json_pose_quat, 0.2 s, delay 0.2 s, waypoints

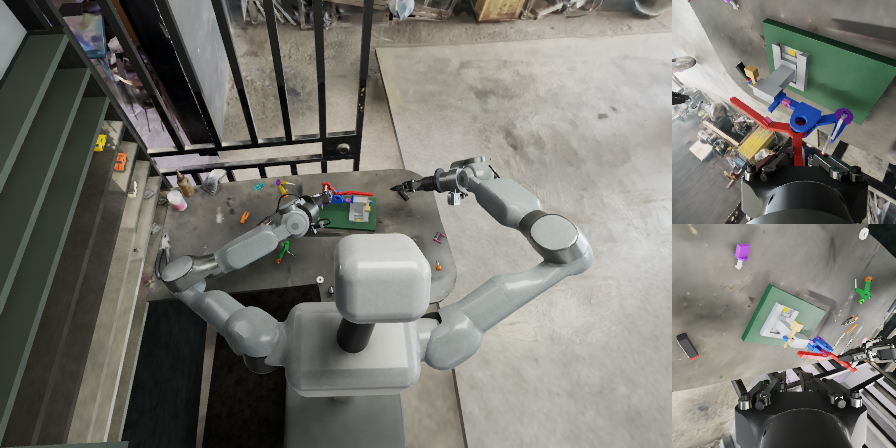R 563 -185 204, 32 69 -64, -45 71 54, 20. L 582 41 167, 73 -44 -53, 8 82 -56, 14. Camera -184 39 1283, 49 -1 -87, -2 -100 0
{"right": {"position": [0.563, -0.185, 0.204], "rotation": [0.242, -0.157, 0.893, 0.346], "gripper": 0.020}, "left": {"position": [0.582, 0.041, 0.167], "rotation": [0.392, -0.082, 0.870, -0.287], "gripper": 0.014}}

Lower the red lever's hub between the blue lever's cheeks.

{"right": {"position": [0.563, -0.185, 0.205]}, "left": {"position": [0.581, 0.040, 0.157], "rotation": [0.388, -0.084, 0.872, -0.287], "gripper": 0.000}}
